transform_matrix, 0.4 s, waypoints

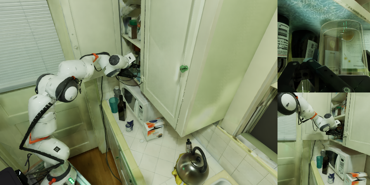R 810 82 439, 83 22 -51, -25 97 1, 77. Camera -77 -654 1006, 64 49 -59, 61 -79 1
matrix: -0.496 -0.254 0.830 0.810 -0.125 0.967 0.221 0.082 -0.859 0.005 -0.511 0.439; gripper: 0.077

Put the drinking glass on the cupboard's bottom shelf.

matrix: -0.485 -0.210 0.849 0.852 -0.104 0.978 0.183 0.079 -0.868 0.000 -0.496 0.427; gripper: 0.037
